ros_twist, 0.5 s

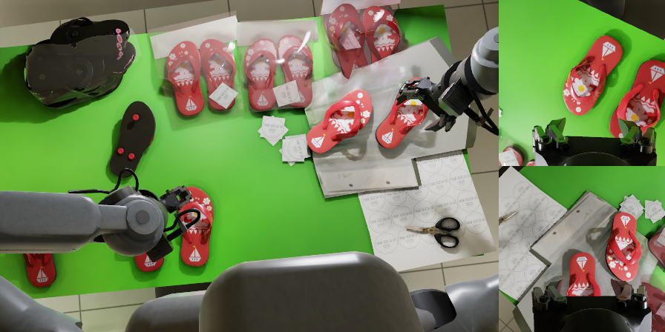R 380 -355 153, -3 19 -98, 70 70 12, 76. L 253 148 103, 17 -12 -98, -44 88 -19, 81. Camera 114 0 1339, 16 -2 -99, -10 -100 0

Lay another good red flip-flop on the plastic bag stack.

right_twist: {linear: {x: 0.000, y: 0.000, z: 0.000}, angular: {x: 0.00, y: 0.00, z: 0.00}}
right_gripper: {position: 0.076}
left_twist: {linear: {x: -0.068, y: 0.071, z: -0.007}, angular: {x: 0.24, y: -0.12, z: -0.33}}
left_gripper: {position: 0.082}
